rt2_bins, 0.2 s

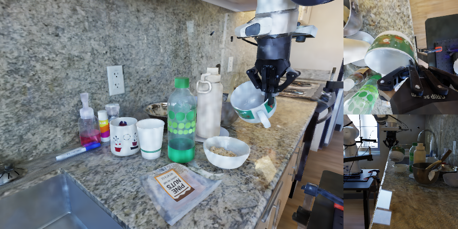R 343 -121 196, -4 -17 -98, -98 18 1, 6. Camera 207 445 330, 62 -72 -32, -76 -65 0

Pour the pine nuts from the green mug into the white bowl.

0 129 111 119 158 123 128 254
